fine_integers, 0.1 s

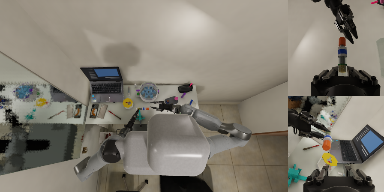R 353 2 233, 23 90 -36, 85 0 52, 38. L 304 111 255, 83 -48 30, 34 -2 -94, 24. Camera 29 41 1296, 36 2 -93, 2 -100 -2
35301,244,23324,-13211,-18893,-14746,3794,30374,11113,25509,-6291,13130,-16405,2392

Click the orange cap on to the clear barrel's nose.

35303,247,23328,-13204,-18896,-14746,3812,28883,12743,22983,-6351,13236,-16262,0
